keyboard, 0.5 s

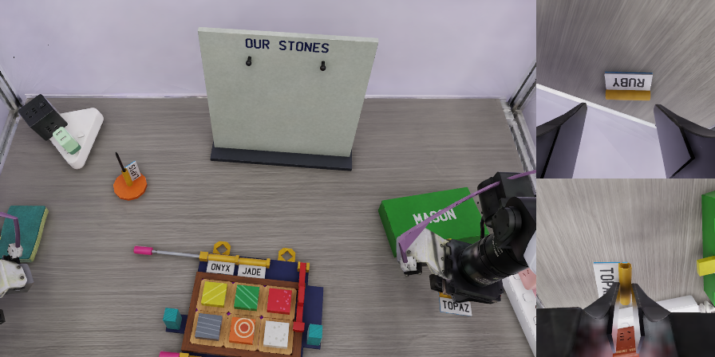R 300 743 265, -30 95 4, 11 0 99, 12. L -501 820 238, 6 100 6, 49 2 -87, 67. Camera 861, 0 84 54, 100 -1 0

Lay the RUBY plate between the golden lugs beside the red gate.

R> x12 L> f10
